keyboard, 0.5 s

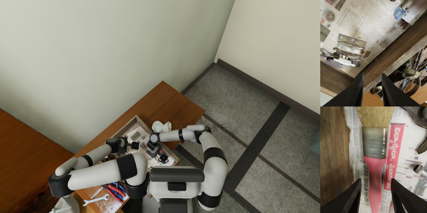R -36 1210 366, 22 94 26, -61 34 -71, 39. L -249 1084 328, 0 100 0, -6 0 -100, 23. Camera 1244, -1 86 51, 100 1 0

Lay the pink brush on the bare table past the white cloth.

R> d1 f5 w1 x1
